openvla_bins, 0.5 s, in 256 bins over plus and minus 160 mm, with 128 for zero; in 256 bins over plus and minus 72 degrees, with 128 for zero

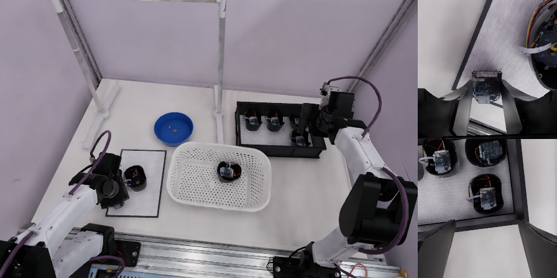R 365 -36 892, 9 -19 98, 99 14 -7, 78. L -312 207 868, -19 23 95, 91 -32 26, 35. Camera 874, 3 -56 -83

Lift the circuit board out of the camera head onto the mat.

128 128 128 128 128 128 226 127 127 128 128 128 128 152
